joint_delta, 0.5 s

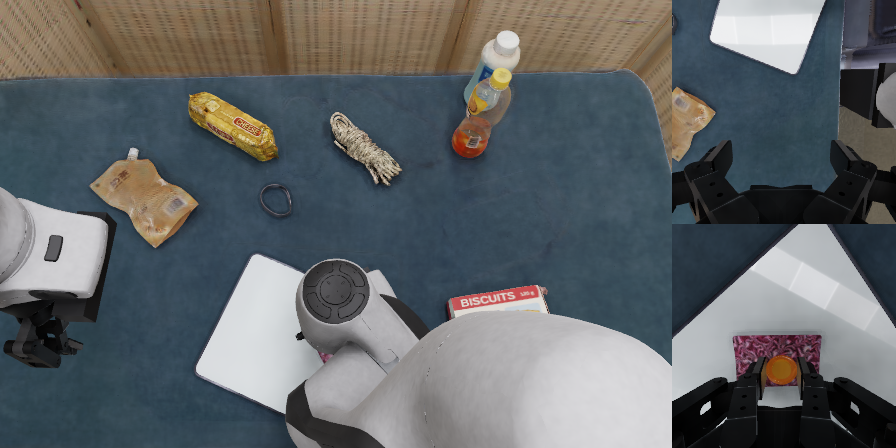R joints 8 12 21 -155 -16 166 60, 336 -32 39, 0 0 -100, -88 -48 0, 27. L joints -1 -40 -1 -153 1 112 44, 327 247 313, -3 2 -100, -100 1 3, 85. Camera 217 -29 872, 36 -1 -93, 2 -100 1

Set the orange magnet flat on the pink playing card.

R522526470506461519521473
